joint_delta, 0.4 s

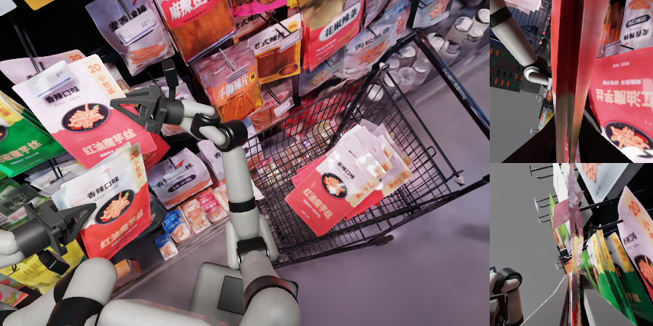R joints -11 -18 -21 -105 47 52 -56, 418 194 1340, -23 80 56, 77 50 -39, 9. L joints 37 58 118 -139 35 -84 -73, 208 201 1303, 73 -45 -52, 39 89 -22, 16. Camera 116 -202 1954, 32 17 -93, 19 -98 -11

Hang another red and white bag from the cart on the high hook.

R514488479492496498535493 L499498499503502499503494
